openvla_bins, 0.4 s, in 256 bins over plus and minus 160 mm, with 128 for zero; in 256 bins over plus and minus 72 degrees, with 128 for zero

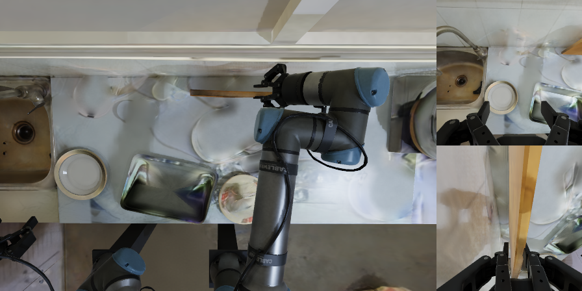R 116 -153 732, -57 -12 81, -1 99 15, 27. L -490 177 624, 4 -54 84, 100 1 -4, 88. Camera 1007, 0 10 -100

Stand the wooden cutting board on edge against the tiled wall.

128 130 131 128 130 128 1 128 128 128 128 128 128 255
